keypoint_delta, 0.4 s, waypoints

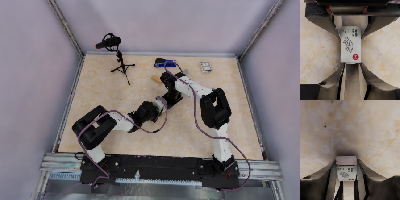R 88 895 422, 0 100 1, 64 1 -77, 31. L 43 891 381, 65 52 55, 64 0 -77, 20. Camera 913, -1 89 46, 100 1 0

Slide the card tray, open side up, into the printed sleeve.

R500487499483500519516501480 L472485475498498504504498497
